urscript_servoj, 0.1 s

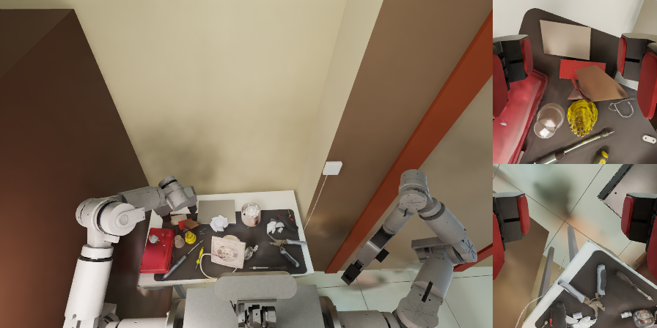R joints -23 43 -131 115 -87 124 -156, 252 -432 207, -6 5 -100, -61 79 8, 106. L joints 149 -99 57 71 50 50 -77, 584 321 104, 30 10 -95, 32 -95 0, 106. Camera -114 32 1259, 66 -3 -75, -3 -100 1
servoj([-0.4070, 0.7427, -2.2866, 2.0004, -1.5258, 2.1668, -2.7226]) # right
rq_move(0) # right
servoj([2.5958, -1.7266, 0.9945, 1.2320, 0.8736, 0.8692, -1.3382]) # left
rq_move(0) # left

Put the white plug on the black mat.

servoj([2.5275, -1.6898, 1.0027, 1.2453, 0.7896, 0.9701, -1.4230]) # left
